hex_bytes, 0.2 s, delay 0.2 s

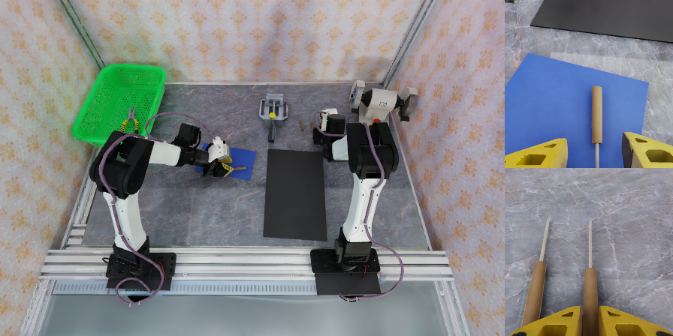R 263 916 688, -1 58 82, 100 -1 2, 8. L -86 892 518, 84 54 8, 10 -1 -99, 30. Camera 928, -1 87 49, 100 1 0

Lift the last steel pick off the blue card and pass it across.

7FA7EF8057FB7FF7EFC1A800800800800800800AC8
